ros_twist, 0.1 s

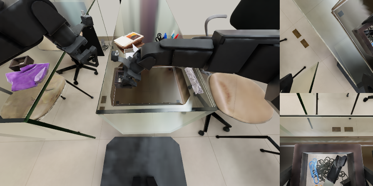R 505 103 47, -1 65 -76, 100 2 0, 80. L 527 233 143, 20 -14 -97, -58 -82 0, 99. Base. Camera 222 24 396, 50 0 -86, 0 -100 0

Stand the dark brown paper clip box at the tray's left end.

right_twist: {linear: {x: 0.003, y: -0.004, z: -0.041}, angular: {x: -0.03, y: 0.01, z: 0.01}}
right_gripper: {position: 0.039}
left_twist: {linear: {x: 0.000, y: 0.000, z: 0.000}, angular: {x: 0.00, y: 0.00, z: 0.00}}
left_gripper: {position: 0.099}
cmd_vel: {linear: {x: 0.000, y: 0.000}, angular: {z: 0.00}}
